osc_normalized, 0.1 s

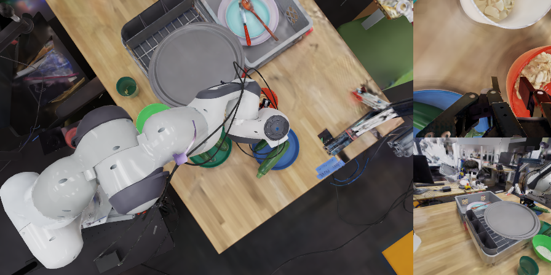R 682 24 50, 13 20 -97, 63 74 24, 30. Camera 438 -36 1140, 3 6 -100, 90 -43 0

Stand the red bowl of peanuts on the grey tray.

[0.001, 0.000, 0.005, 0.000, 0.000, -0.006, 0.33]
